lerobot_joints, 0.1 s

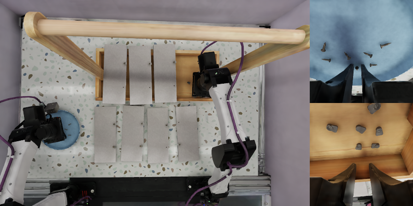R joints 6 136 119 -74 3 11, 416 -263 41, -4 -5 -100, -9 -99 5, 22. L joints 10 100 58 -49 0 0, 245 348 16, -3 -1 -100, 17 -98 0, 15. Camera 378 -20 900, 1 -6 -100, -2 -100 5
{"right_j1.pos": 5.5, "right_j2.pos": 136.4, "right_j3.pos": 118.5, "right_j4.pos": -74.2, "right_j5.pos": 3.0, "right_j6.pos": 10.9, "right_grip.pos": 26, "left_j1.pos": 10.1, "left_j2.pos": 100.4, "left_j3.pos": 58.1, "left_j4.pos": -49.0, "left_j5.pos": -0.3, "left_j6.pos": 0.1, "left_grip.pos": 17}

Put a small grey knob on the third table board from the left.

{"right_j1.pos": 5.0, "right_j2.pos": 136.6, "right_j3.pos": 119.2, "right_j4.pos": -69.4, "right_j5.pos": 1.1, "right_j6.pos": 9.3, "right_grip.pos": 26, "left_j1.pos": 10.1, "left_j2.pos": 100.4, "left_j3.pos": 58.1, "left_j4.pos": -49.0, "left_j5.pos": -0.3, "left_j6.pos": 0.1, "left_grip.pos": 17}
